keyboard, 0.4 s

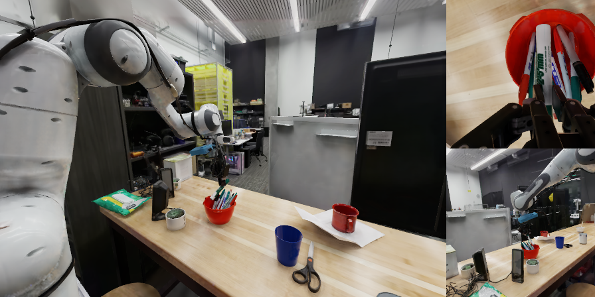R -11 310 738, 16 97 -20, -57 25 78, 16. Camera 473, 0 21 98, 100 2 0

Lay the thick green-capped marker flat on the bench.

> d11 f1 s48 k2 q3 j7 x16
